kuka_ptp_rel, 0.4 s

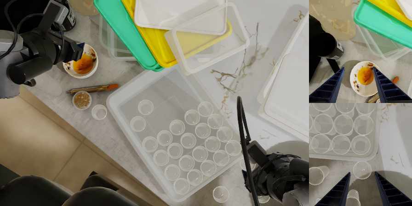R joints -41 -80 52 -116 -80 57 -117, 319 -242 63, 11 32 -94, 95 -31 0, 54. L joints -20 101 -42 -135 33 47 9, 362 348 125, 59 3 -81, 7 -100 0, 64. Camera 200 -5 965, 14 8 -99, 51 -86 0

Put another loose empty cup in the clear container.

R: PTP_REL {A1 -0.03, A2 1.05, A3 0.37, A4 0.07, A5 1.22, A6 0.07, A7 0.90}
R: GRIP(54.6)
L: GRIP(62.4)
